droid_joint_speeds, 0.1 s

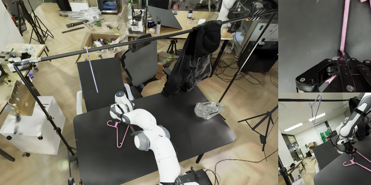R joints -1 72 18 -52 -20 122 -109, 769 115 15, 0 0 -100, -83 -56 0, 6. Camera -96 239 1380, 62 -20 -76, -30 -96 1

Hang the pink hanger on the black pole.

[0.00, -0.39, -0.07, -0.24, -0.03, -0.13, 0.22, 1.00]
